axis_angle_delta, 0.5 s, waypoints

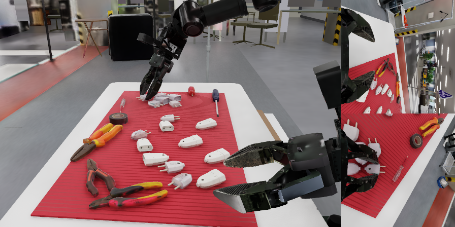R 649 -344 24, 43 31 -85, 58 -81 0, 34. L 442 370 126, 90 -25 -37, -27 -96 0, 86. Camera 483 787 395, 6 -93 -36, -100 -6 0

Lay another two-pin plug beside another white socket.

right position: 0.0 0.1 5.5; rotation: 0.47 -0.85 0.21 0.3; gripper: 2.2
left position: 0.0 0.0 0.0; rotation: -0.18 -0.59 0.79 0.1; gripper: 8.6
